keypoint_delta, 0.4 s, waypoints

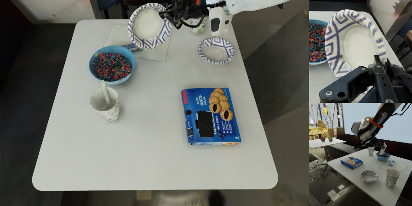R 29 366 505, -71 55 43, 36 -25 90, 7. Camera 580, 0 89 45, 100 0 0

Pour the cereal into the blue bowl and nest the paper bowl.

R547499531518535469524544478
